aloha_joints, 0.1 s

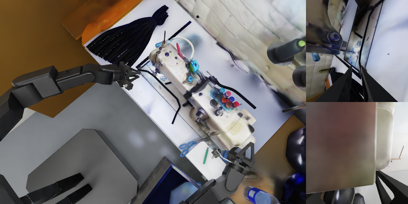R joints -54 30 50 -25 30 -27 -31, 712 -380 177, 93 33 12, -13 0 99, 77. L joints 40 -30 -42 75 -7 -31 -18, 604 163 77, 74 -40 -53, -65 -26 -71, 22. Camera 437 -128 980, 14 15 -98, 74 -67 0
[0.703, -0.526, -0.727, 1.307, -0.126, -0.537, -0.322, 0.22, -0.951, 0.516, 0.866, -0.431, 0.522, -0.467, -0.534, 0.77]

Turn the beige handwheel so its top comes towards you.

[0.703, -0.526, -0.727, 1.307, -0.126, -0.537, -0.322, 0.22, -0.950, 0.515, 0.863, -0.426, 0.519, -0.463, -0.531, 1.00]
